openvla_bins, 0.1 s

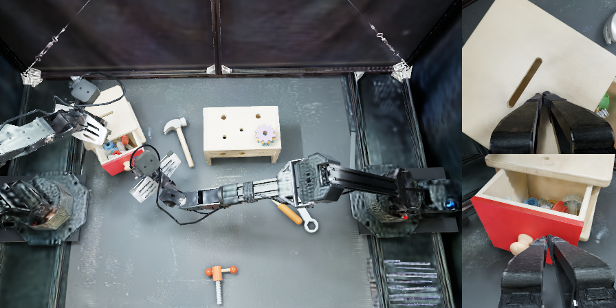R -260 17 994, -71 -48 52, 67 -70 27, 0. L -349 -85 985, 26 -18 95, 88 45 -16, 0. Camera 1025, 1 -33 -94

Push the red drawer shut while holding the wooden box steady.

124 121 131 128 128 128 0 128 128 128 128 128 128 0
